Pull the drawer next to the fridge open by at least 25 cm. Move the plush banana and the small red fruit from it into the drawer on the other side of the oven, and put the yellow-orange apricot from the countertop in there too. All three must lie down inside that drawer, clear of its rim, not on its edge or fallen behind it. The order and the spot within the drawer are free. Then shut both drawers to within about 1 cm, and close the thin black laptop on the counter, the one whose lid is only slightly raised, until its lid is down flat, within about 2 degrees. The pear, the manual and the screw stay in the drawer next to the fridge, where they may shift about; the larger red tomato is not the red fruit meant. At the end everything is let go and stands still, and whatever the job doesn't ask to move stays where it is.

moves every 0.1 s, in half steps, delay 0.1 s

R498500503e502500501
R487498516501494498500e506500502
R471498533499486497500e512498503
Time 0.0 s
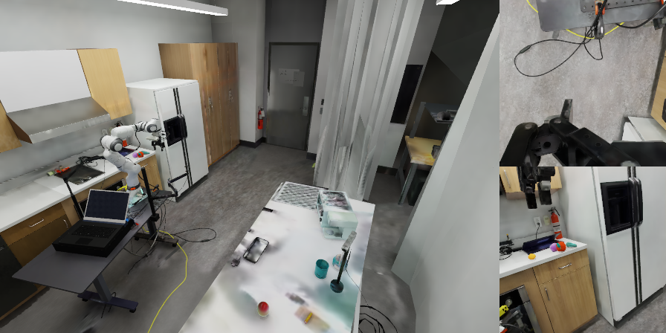C528 R261758828495600493405497532088e201693732

R449496555501476496500e517496507
R429494575503466492500e524494511
R408492593504458491500e529492517
R383492605505448489500e535492523
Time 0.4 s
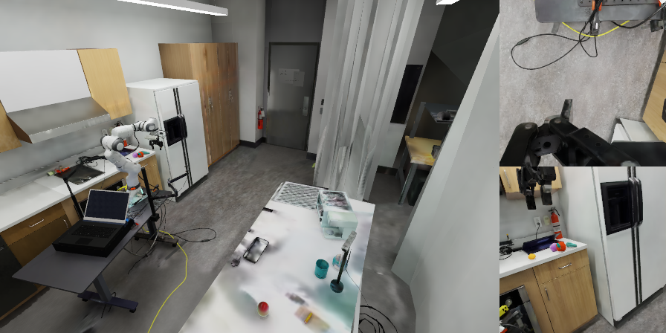C528 R253758835498600493402499521088e204693732

R358490610505440489500e539490528
R331488611508434488500e540488534
R305486604508428488500e540488541
R276484592509420489500e537488546
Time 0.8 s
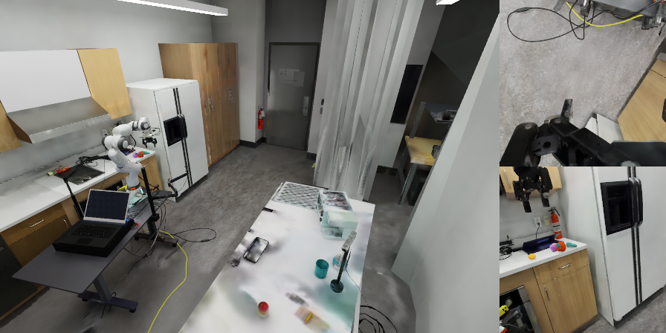C528 R229758850505600496400504491088e209692734

R251482573510414488500e534488551
R227482547512410489500e527488554
R207484515513406492500e521488555
R296486504509432494500e513490542
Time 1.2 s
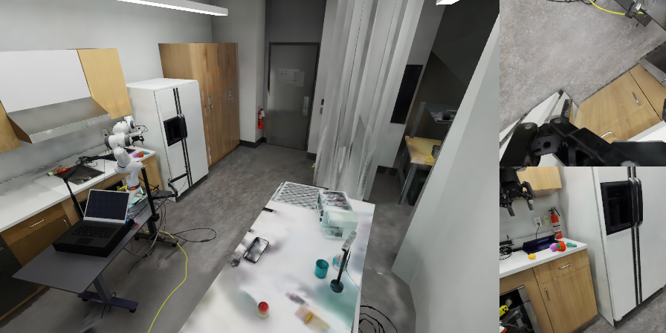C528 R189756858510599505414511451088e215691740

R287486477511430495500e507492543
R267486447512424496500e505492544
R219486399514408497500e502492547
R288488415511430498500e499492538
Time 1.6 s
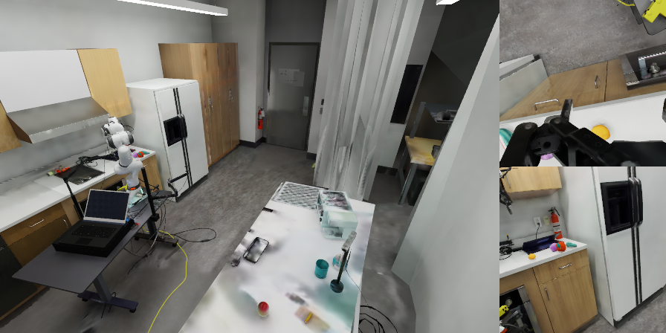C528 R153756851508599513439515423088e217690745

R286490381511426498500e493492536
R287490347512422500500e490492537
R337490380509438501500e489494531
R326492335511432502500e485494531
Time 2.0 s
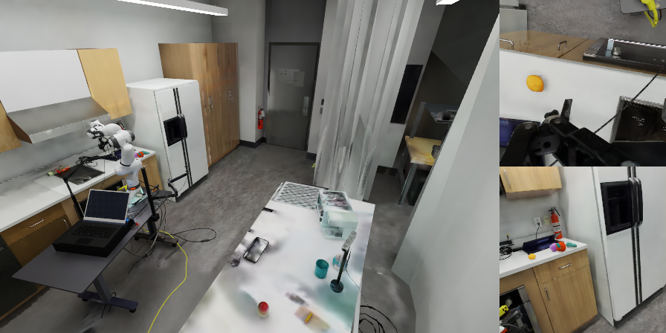C528 R119755829501598521473520406088e218689749

R329492294511424502500e481494528
R369492339508440503500e482496524
R374492295509432504500e481496521
R386492262508426506500e480496520
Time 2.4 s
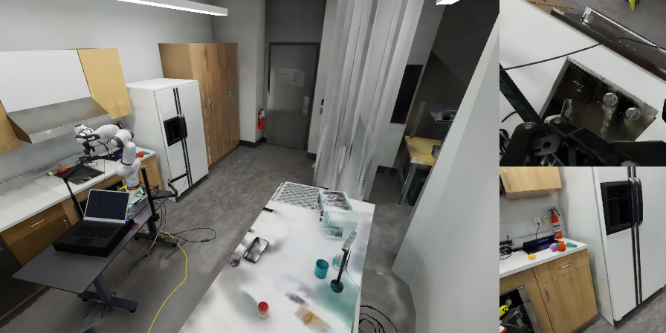C528 R097755799493597523506524403088e217689752

R415492317507442504500e480496516
R427494280507436504500e477496513
R444494257506432506500e476496511
R462496216506424506500e475496510
